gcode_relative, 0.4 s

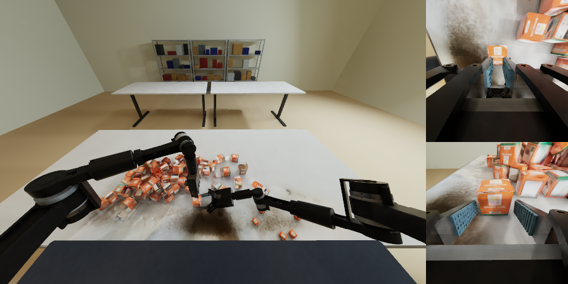R 450 82 19, 4 91 -41, 100 -4 0, 65. L 452 97 111, -1 0 -100, 100 -3 -1, 18. Base. Camera 108 1 772, 78 0 -63, 0 -100 0

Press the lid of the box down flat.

T1 G91 G1 X-2.7 Y-34.4 Z24.6 A0.1 B0.1 C0.1 S65.9
T2 G91 G1 X0.5 Y0.1 Z45.1 A0.0 B0.1 C-0.2 S17.9
